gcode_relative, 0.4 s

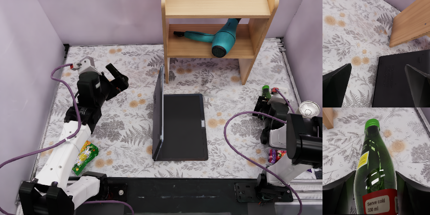R 353 -382 32, 90 -25 -36, -25 -97 2, 61. L 353 236 233, 91 -9 -41, 14 -85 51, 90. Camera -171 24 959, 49 5 -87, 1 -100 -5

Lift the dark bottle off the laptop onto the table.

T1 G91 G1 X-0.3 Y1.0 Z-0.9 A0.4 B0.3 C0.5 S76.4
